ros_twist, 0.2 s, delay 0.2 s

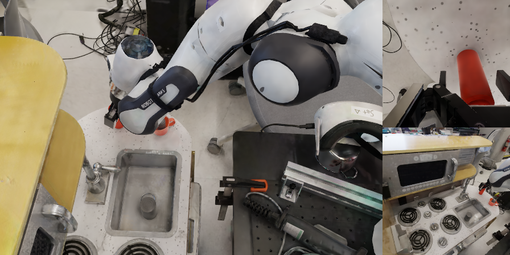R 681 -357 51, 29 -9 -95, 33 95 0, 66. Camera 414 239 946, 5 -54 -84, -100 -9 0

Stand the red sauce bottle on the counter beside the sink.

twist: {linear: {x: -0.002, y: 0.002, z: 0.000}, angular: {x: 0.00, y: 0.00, z: 0.00}}
gripper: {position: 0.066}
